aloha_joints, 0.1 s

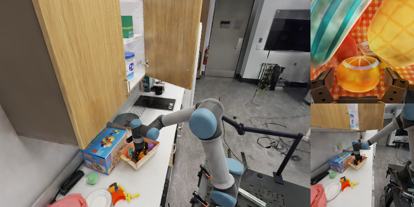R joints -200 -67 103 -119 -89 7, 570 -57 269, -10 5 -99, -44 -90 0, 70. Camera 282 697 1168, 21 -84 -49, -97 -24 0
[-3.482, -1.173, 1.792, -2.079, -1.559, 0.115, 0.82]

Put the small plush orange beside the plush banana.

[-3.483, -1.171, 1.790, -2.078, -1.559, 0.114, 0.77]
